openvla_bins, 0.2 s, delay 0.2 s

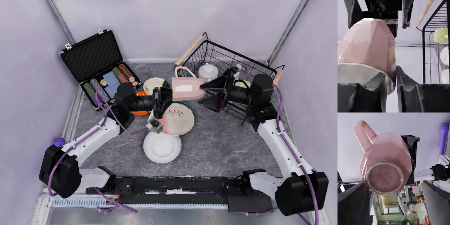R 119 -66 717, -94 -27 22, 4 55 84, 84. L 35 -65 749, 100 -1 -5, 5 51 86, 10. Camera 969, -3 -49 -87

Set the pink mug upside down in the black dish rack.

121 125 130 128 129 128 255 128 128 128 128 128 128 0
